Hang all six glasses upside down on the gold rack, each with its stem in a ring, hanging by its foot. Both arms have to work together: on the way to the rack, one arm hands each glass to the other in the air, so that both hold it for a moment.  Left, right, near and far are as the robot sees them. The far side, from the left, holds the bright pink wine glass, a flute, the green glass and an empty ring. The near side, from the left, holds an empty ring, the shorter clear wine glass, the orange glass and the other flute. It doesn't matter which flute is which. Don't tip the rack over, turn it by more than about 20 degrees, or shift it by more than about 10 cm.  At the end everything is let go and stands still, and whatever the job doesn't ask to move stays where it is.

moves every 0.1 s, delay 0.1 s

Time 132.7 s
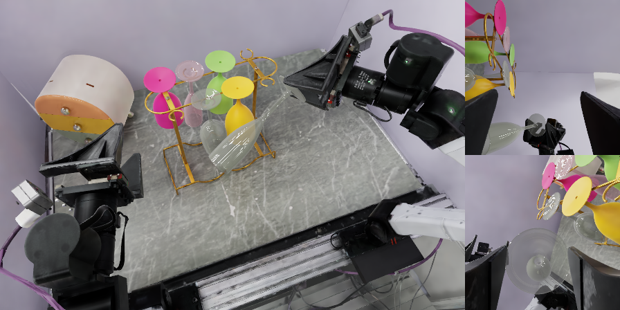C559 R527598352414510549535582545069 L453597317485497599501400497091

R506506500522489478490 L492503500497497499500
R505506502522490478490 L491503501496496499500
R504507502522490478490 L490503502496496499500
R504508503522490478490 L492502503496496499500
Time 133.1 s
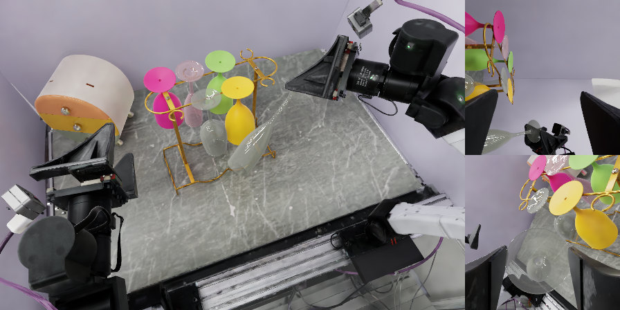C559 R529599352412517545544564563069 L451596316481497598501400497091

R503508504522490478490 L491503503496496499500
R502508506522490478490 L490504503496495499500
R501509507522490478490 L489503503496495499500
R499509508522490478490 L488503503496494499500
